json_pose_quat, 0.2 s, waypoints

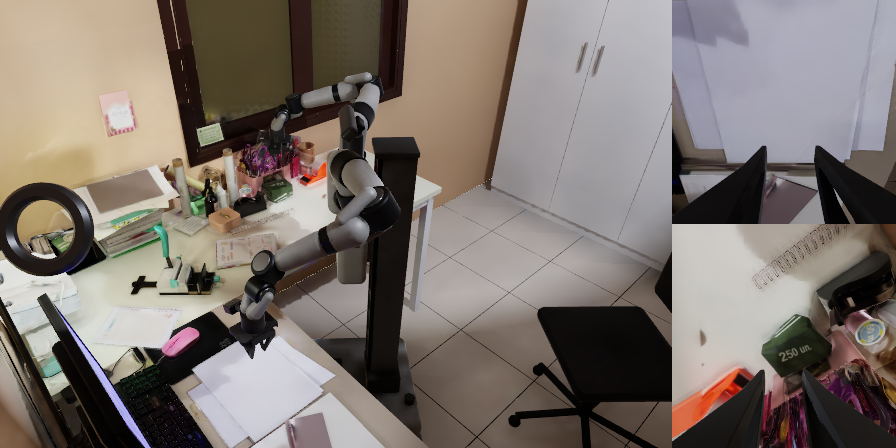R 284 -450 219, 0 0 -100, 100 -2 0, 28. L 294 447 140, 0 0 -100, -77 -64 0, 35. Base. Camera 127 1309 1111, -3 -82 -56, -100 4 0
{"right": {"position": [0.284, -0.450, 0.219], "rotation": [0.000, 0.715, 0.699, -0.001], "gripper": 0.028}, "left": {"position": [0.294, 0.447, 0.140], "rotation": [0.001, 0.905, -0.426, 0.001], "gripper": 0.035}, "base": [0.000, 0.000, 0.000]}

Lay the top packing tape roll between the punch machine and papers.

{"right": {"position": [0.268, -0.467, 0.221], "rotation": [-0.001, 0.742, 0.671, -0.002], "gripper": 0.029}, "left": {"gripper": 0.036}}
